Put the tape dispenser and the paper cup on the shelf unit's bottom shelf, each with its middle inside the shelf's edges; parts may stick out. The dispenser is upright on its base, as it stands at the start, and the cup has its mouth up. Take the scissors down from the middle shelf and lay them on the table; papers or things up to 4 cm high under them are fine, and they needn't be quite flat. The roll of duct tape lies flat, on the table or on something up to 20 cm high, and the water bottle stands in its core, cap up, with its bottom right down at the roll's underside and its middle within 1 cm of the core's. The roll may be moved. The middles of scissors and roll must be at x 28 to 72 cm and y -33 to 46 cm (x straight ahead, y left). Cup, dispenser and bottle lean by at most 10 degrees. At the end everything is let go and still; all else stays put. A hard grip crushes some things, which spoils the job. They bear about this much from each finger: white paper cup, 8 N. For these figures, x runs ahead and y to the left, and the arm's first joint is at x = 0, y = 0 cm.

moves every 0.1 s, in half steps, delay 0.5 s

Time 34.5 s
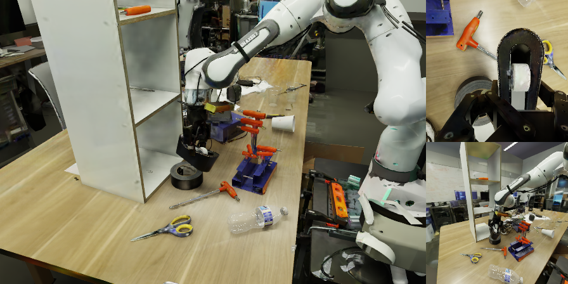C529 R486639468500594467451471418058e593523484

R511510442509514491490
R510516431510514489490
R511512447509512491490
R513516441508512490490
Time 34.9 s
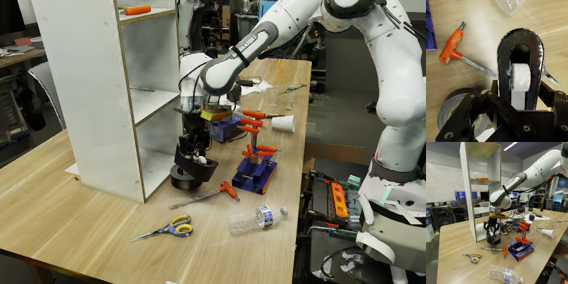C529 R486640456504595468448475419058e590522480

R514520439510512489490
R515526432509510487490
R512522449508508490490
R510526445508508488490e473508464
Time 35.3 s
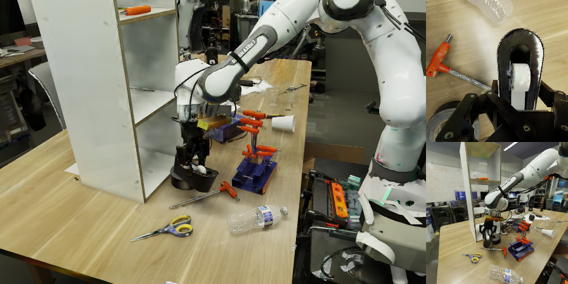C529 R486643445508595469445479420058e586522475

R507528444508508488490e470514463
R507532433509510485490
R501524445506510489490
R501526440506508489490
